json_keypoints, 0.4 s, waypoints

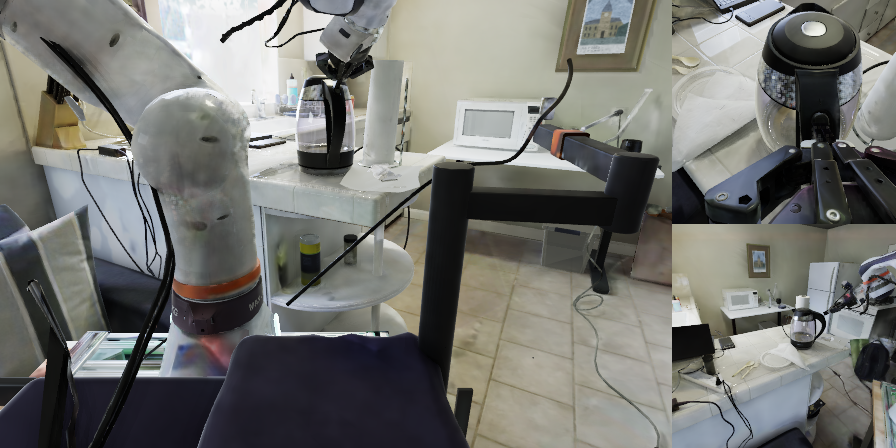R 472 -156 230, 78 24 -57, 28 -96 -3, 0. Camera -473 -164 239, 94 1 -35, 1 -100 0
{"arm": {"points": [377.8, -185.3, 299.1, 468.9, -146.6, 230.4, 474.5, -166.2, 229.8]}}

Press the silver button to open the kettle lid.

{"arm": {"points": [377.8, -185.9, 272.1, 469.3, -148.8, 203.2, 474.9, -168.0, 203.1]}}
